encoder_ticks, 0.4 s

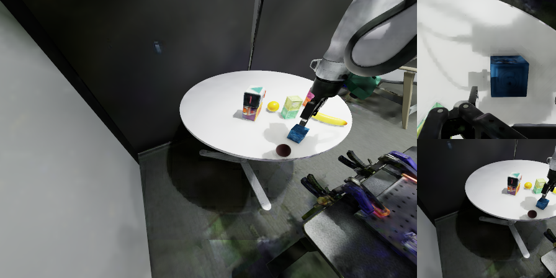R joints -4 7 4 -149 -1 155 -12, 438 3 104, -1 0 -100, -24 97 0, 88. Camera 222 510 455, 65 -25 -71, -43 -90 -8
2001,2123,2097,353,2031,3812,1915,88

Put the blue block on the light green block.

2002,2160,2096,367,2027,3836,1915,88
